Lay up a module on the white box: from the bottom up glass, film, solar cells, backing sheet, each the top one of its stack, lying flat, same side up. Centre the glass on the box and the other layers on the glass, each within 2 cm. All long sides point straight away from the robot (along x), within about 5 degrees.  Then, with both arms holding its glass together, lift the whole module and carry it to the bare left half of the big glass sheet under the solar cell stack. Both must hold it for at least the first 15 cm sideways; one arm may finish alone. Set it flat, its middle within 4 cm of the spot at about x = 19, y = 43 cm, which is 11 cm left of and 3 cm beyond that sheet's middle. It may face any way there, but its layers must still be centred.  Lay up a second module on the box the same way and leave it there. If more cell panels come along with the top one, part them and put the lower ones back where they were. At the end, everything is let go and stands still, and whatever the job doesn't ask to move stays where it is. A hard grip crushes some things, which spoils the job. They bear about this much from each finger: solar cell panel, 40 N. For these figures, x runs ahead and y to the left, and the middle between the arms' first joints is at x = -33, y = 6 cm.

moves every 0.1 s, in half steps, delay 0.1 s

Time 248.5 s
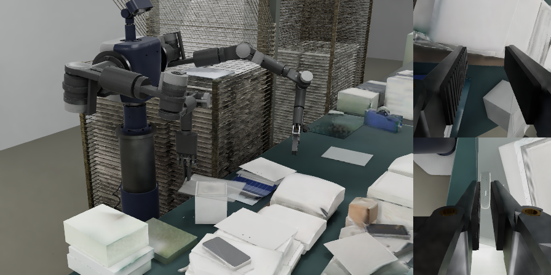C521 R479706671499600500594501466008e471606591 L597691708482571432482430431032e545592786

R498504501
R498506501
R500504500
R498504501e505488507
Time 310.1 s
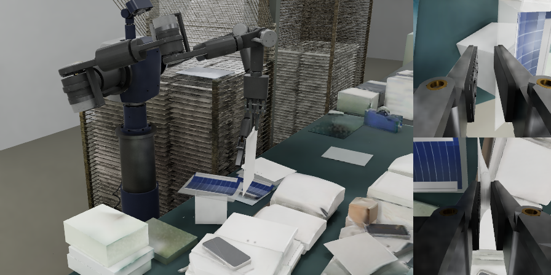C521 R544642647500600500594500466008e473566611 L534700693477572435476431432014e542570790

hold
hold
hold
hold
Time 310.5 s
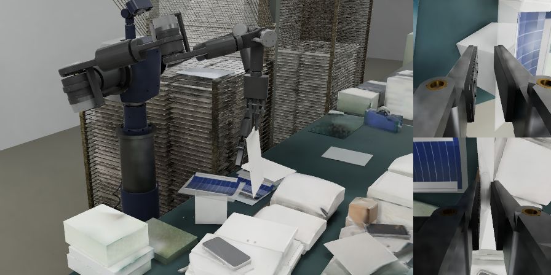C521 R544642647500600500594500466008e473566611 L534700693477572435476431432014e542570790

hold
hold
hold
hold
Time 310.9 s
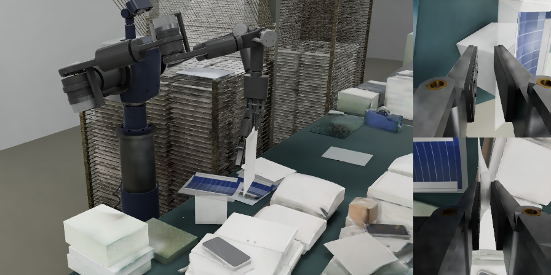C521 R544642647500600500594500466008e473566611 L534700693477572435476431432014e542570790

hold
hold
hold
hold
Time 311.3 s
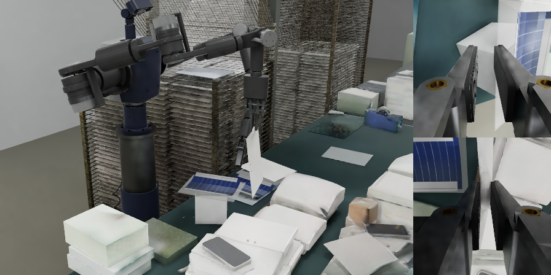C521 R544642647500600500594500466008e473566611 L534700693477572435476431432014e542570790

hold
hold
hold
hold
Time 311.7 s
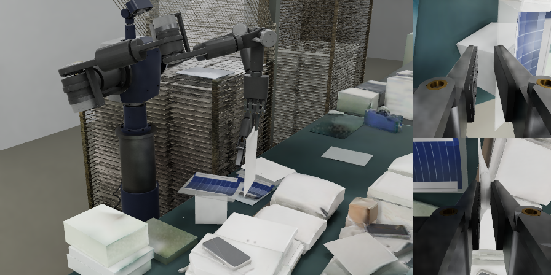C521 R544642647500600500594500466008e473566611 L534700693477572435476431432014e542570790

hold
hold
hold
hold
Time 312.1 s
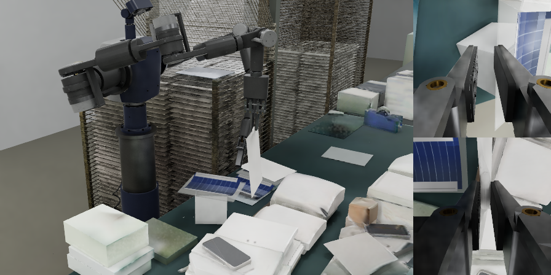C521 R544642647500600500594500466008e473566611 L534700693477572435476431432014e542570790

hold
hold
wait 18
R496510501
R491520503
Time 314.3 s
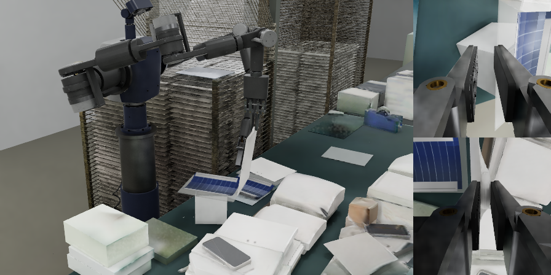C521 R544643648500600500594500466008e473566611 L534700693477572435476431432014e542570790

R488526502
R488526502
R492518501
R488514502
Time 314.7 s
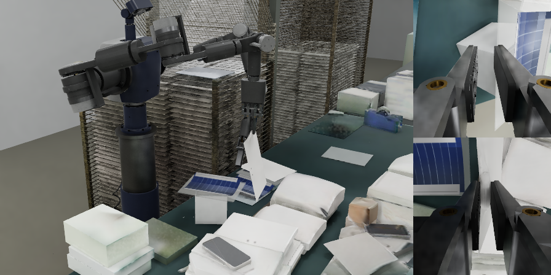C521 R542647649500600500594500466008e473567608 L534700693477572435476431432014e542570790

R483518506
R481520505
R481520505
R488512502
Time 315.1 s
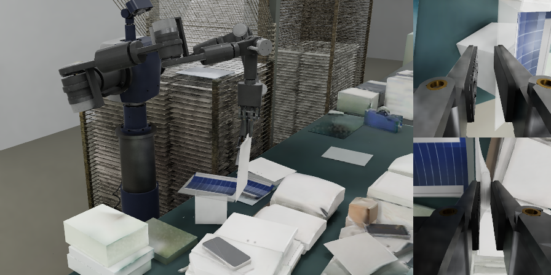C521 R539651651500600500594500466008e472568605 L534700693477572435476431432014e542570790

R484508504
R477510506
R475512507
R475510507
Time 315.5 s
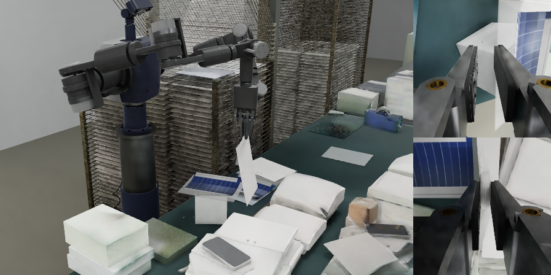C521 R535653652500600500594500466008e471568602 L534700693477572435476431432014e542570790

R479508506
R479508506
R477508506
R475508507
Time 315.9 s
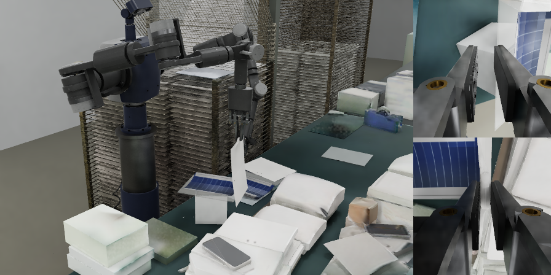C521 R530655654500600500594501466008e470568600 L534700693477572435476431432014e542570790

R475510507
R477508506
R477506506
R475508507
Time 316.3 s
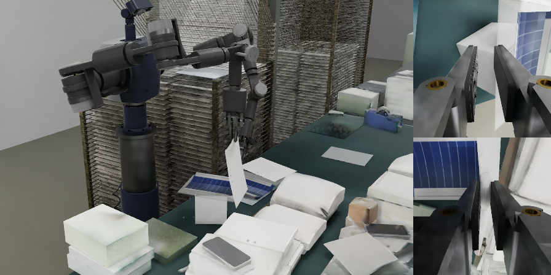C521 R525657656500600500594501466008e469568597 L534700693477572435476431432014e542570790

R475508507
R473506508
R473506508
R484504504
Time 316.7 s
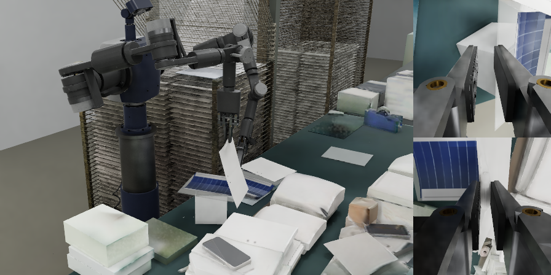C521 R520658657500600500594501466008e468567596 L534700693477572435476431432014e542570790

R484504504
R479506508
R476508509
R473506508
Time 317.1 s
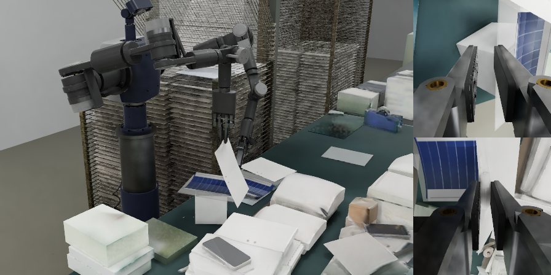C521 R516660659500600500594500466008e467567594 L534700693477572435476431432014e542570790

R473506508
R482504504
R482508504
R479512508
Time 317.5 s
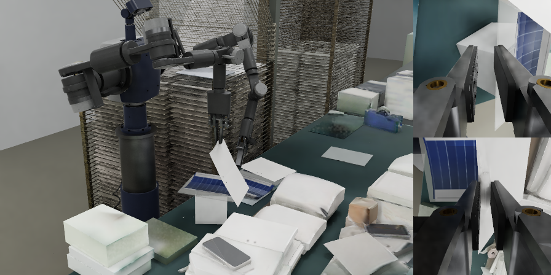C521 R511661661500600500594500466008e467566593 L534700693477572435476431432014e542570790

R476514509
R475514507
R475514507
R484508504
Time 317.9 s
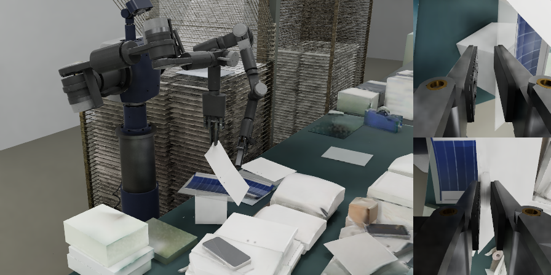C521 R506664662500600500594500466008e466566592 L534700693477572435476431432014e542570790

R486510503
R483516506
R479520508
R479520506
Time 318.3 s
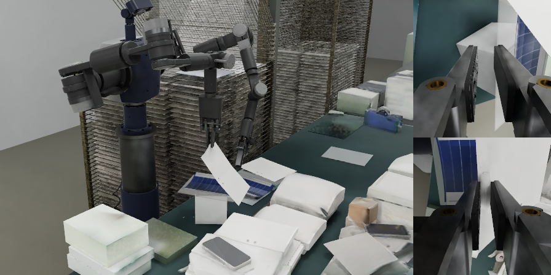C521 R503666664500600500594500466008e466567592 L534700693477572435476431432014e542570790

R479520506
R485514506
R485514506
R481518507
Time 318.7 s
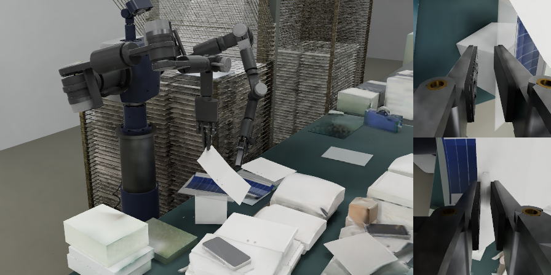C521 R500670665500600500594500466008e467568592 L534700693477572435476431432014e542570790

R479520506
R479520506
R479520506
R484516504
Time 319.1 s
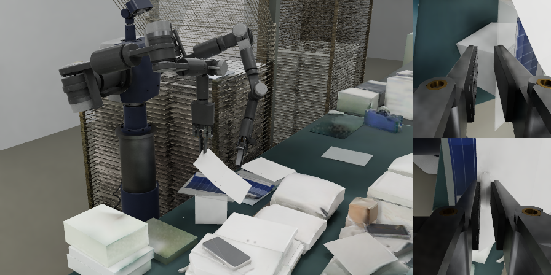C521 R496673666500600500594500465008e467569592 L534700693477572435476431432014e542570790

R485516506
R483520506
R481522505
R479522506
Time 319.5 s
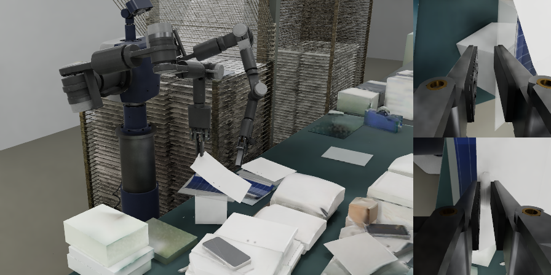C521 R493677667500600500594500465008e468570592 L534700693477572435476431432014e542570790

R479520508
R487512505
R489514504
R487520505e504498511
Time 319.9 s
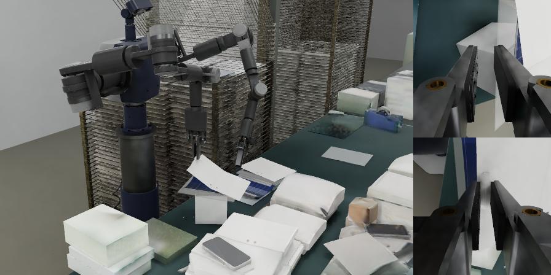C521 R489681668500600500594500465008e468571593 L534700693477572435476431432014e542570790

R482524504e505498513
R482524502
R484520504
R485520506
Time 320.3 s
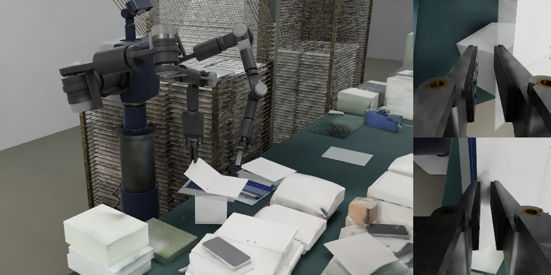C521 R486685669500600500594500465008e469571594 L534700693477572435476431432014e542570790

R485522506
R484524504
R484524504
R485524506e507502514
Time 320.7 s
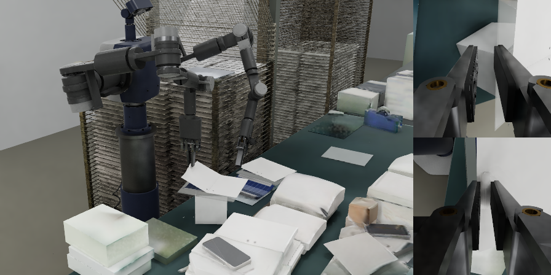C521 R484690670500600500594500465008e470573595 L534700693477572435476431432014e542570790

R487522505e508500516
R490520502
R492518501
R492514501
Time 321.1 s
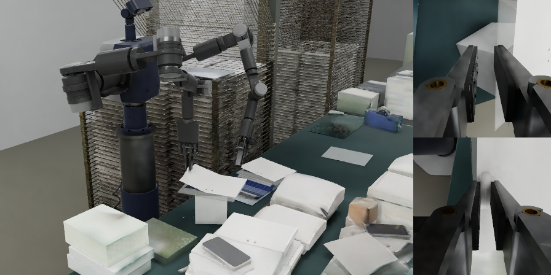C521 R481694671500600500594500465008e471574597 L534700693477572435476431432014e542570790

R494512500
R494512502
R494514502
R494512502
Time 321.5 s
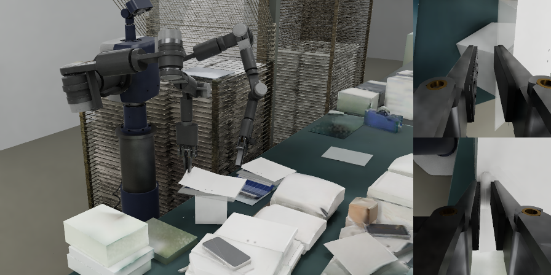C521 R480697671500600500594500465008e472576598 L534700693477572435476431432014e542570790

R496510501
R496510501
R496510500e503498509
R496508500e503496509
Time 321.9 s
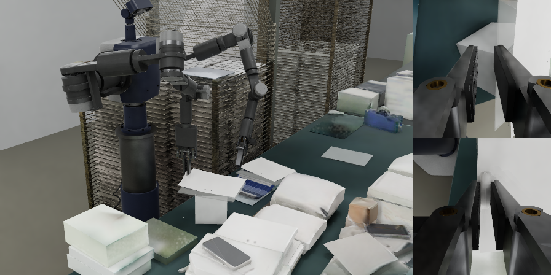C521 R479699672500600500594500465008e473577599 L534700693477572435476431432014e542570790

R497506499
R500506500
R500506500
R500504500
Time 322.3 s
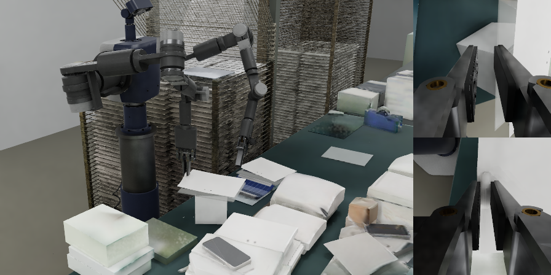C521 R479700672500600500594500466008e473577599 L534700693477572435476431432014e542570790

R498506501
R498506501
R497504499
R499504498
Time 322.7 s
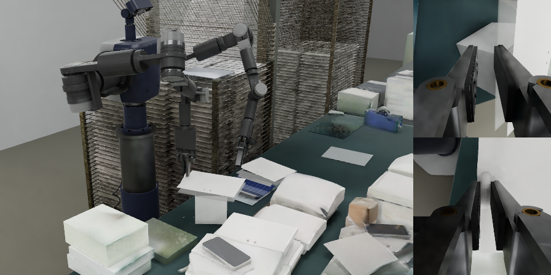C521 R479701672500600500594500466008e473577600 L534700693477572435476431432014e542570790

R500504500
R498506501
R498506501
R500506500
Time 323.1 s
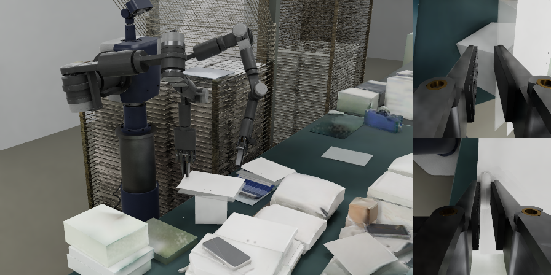C521 R478702672500600500594500466008e473578600 L534700693477572435476431432014e542570790

R500504500
R500504500
R499502498
hold
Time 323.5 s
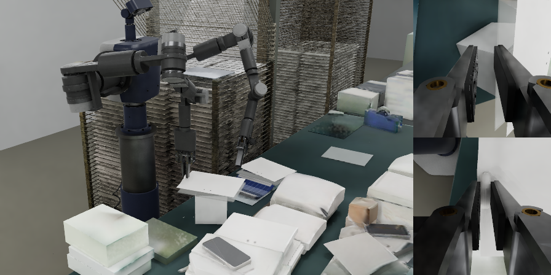C521 R478703672500600500594500466008e474578600 L534700693477572435476431432014e542570790

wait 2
R500500500498500501514
R500500500498500501511
R501500502500500500510
hold
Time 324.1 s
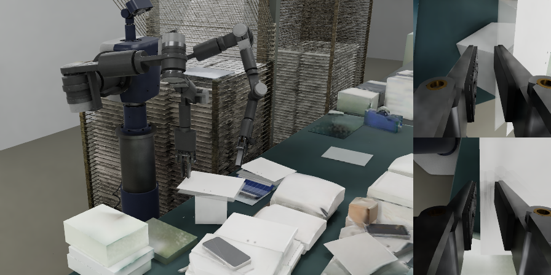C521 R478703672500600500594500466017e474578601 L534700693477572435476431432014e542570790

hold
hold
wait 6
R499476498
R500452496
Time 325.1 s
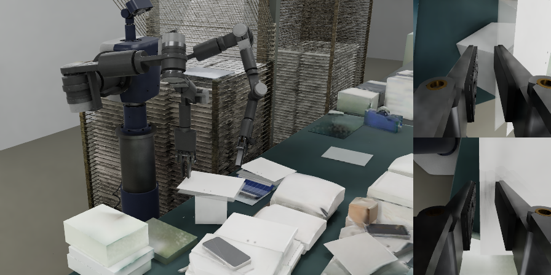C521 R478703672500600500594500466017e474578601 L534700693477572435476431432014e542570790

R508458488499500498508
R514478480499500498508
R513486476500500500507
R513486476
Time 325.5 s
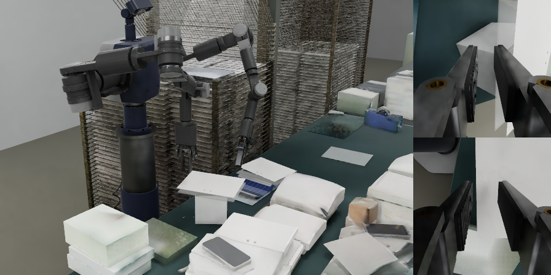C521 R479696670499600499594500466023e471574598 L534700693477572435476431432014e542570790

R513486476
R511486477
R513488476500500500509e486480484
R514492474500500500509e486480484
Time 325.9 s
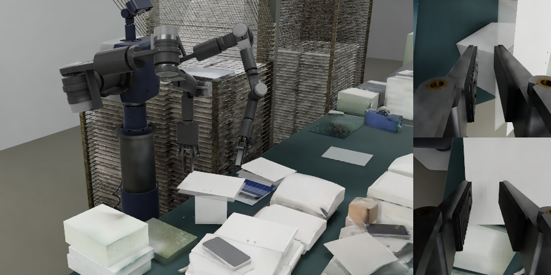C521 R481693665499600499594501467025e469572593 L534700693477572435476431432014e542570790

R515492471499502498507
R514492474
R512492474
R511492472
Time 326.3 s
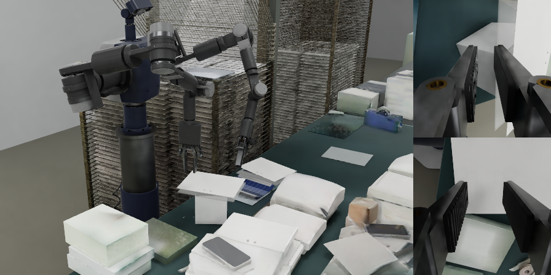C521 R484692660500600500594500466031e466569590 L534700693477572435476431432014e542570790

R514492474
R511494479
R509496479500500500509
R508496476500500500509
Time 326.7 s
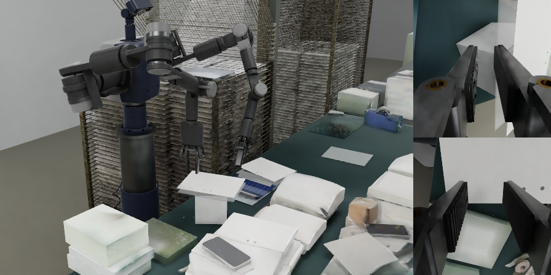C521 R486690656500600500594500466031e464569586 L534700693477572435476431432014e542570790

R509494471500500500507e486486484
R510494471e484484485
R512494470
R511494472
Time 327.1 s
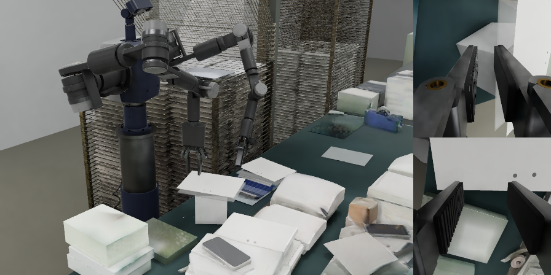C521 R487689650499600499594500467038e461567583 L534700693477572435476431432014e542570790

R509494473
R508494480
R507496478500502500510
R507496474500502500510
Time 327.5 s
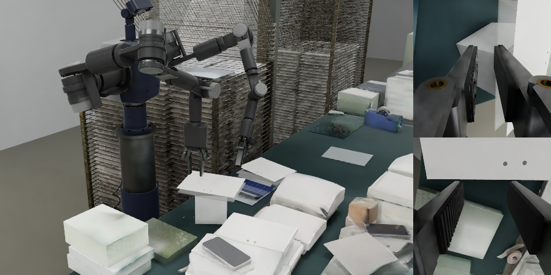C521 R489688646499600500594500467038e459567580 L534700693477572435476431432014e542570790

R507496472500500500508
R507496472
R509496471
R509496471
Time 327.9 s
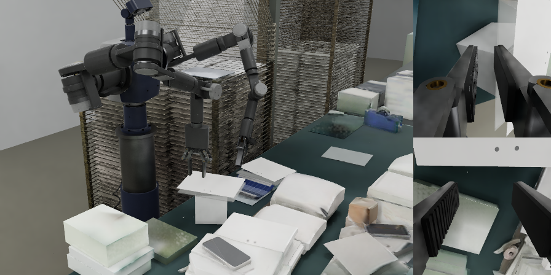C521 R491688640499600500594501467047e456566576 L534700693477572435476431432014e542570790

R507496472e484488487
R505498479e486488492
R506496476499502498511
R505498473500502500511
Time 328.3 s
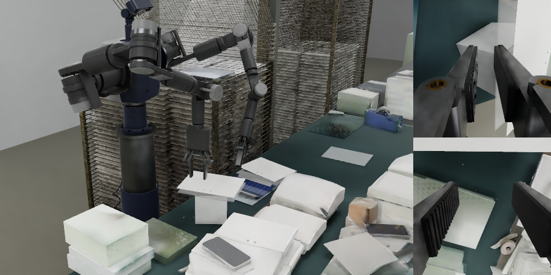C521 R492687635499600499594501467047e453565574 L534700693477572435476431432014e542570790

R504498471500500500508
R504498471
R504498471
R506498470
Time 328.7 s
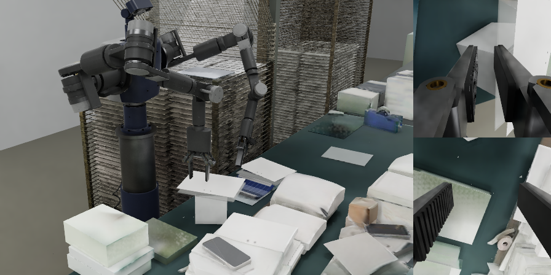C521 R493687629500600500594500467056e450566570 L534700693477572435476431432014e542570790

R506498470
R502498478
R502498478500502500510
R503498473500500500510
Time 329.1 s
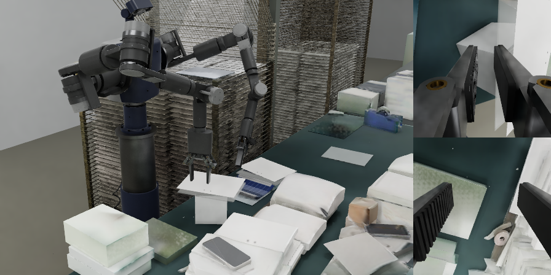C521 R493687624500600500594500467056e448566568 L534700693477572435476431432014e542570790

R504498471500500500508
R504498471
R504498471
R504498471
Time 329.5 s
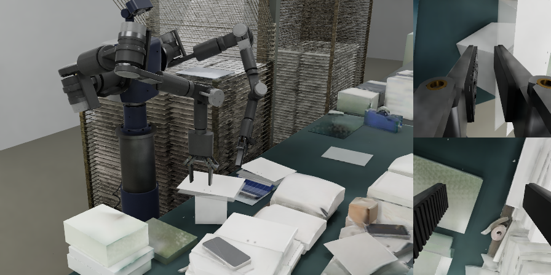C521 R494686618500600500594500467064e444566565 L534700693477572435476431432014e542570790

R505498473
R504498477e490492495
R503498480500502500511e490492495
R502498478500502500511
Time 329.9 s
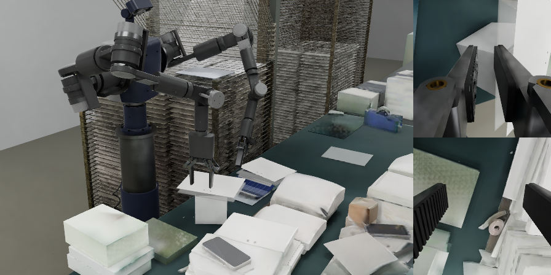C521 R495686613499600500594501467065e442566563 L534700693477572435476431432014e542570790

R503498480500500500509
R502500482
R503500484
R501498487
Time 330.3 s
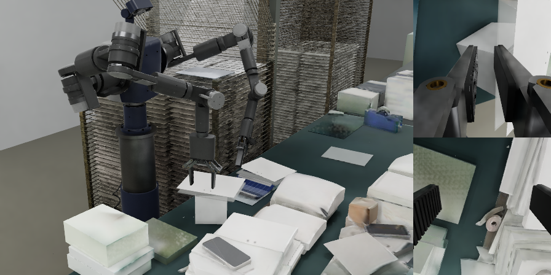C521 R496686609500600500594500467073e440566561 L534700693477572435476431432014e542570790

R501498487
R502500489
R502500489
R501500491
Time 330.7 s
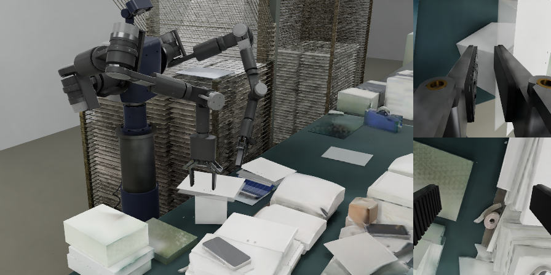C521 R496686607500600500594500467073e439566560 L534700693477572435476431432014e542570790

R501500491
R502498493
R500498494
R500500494
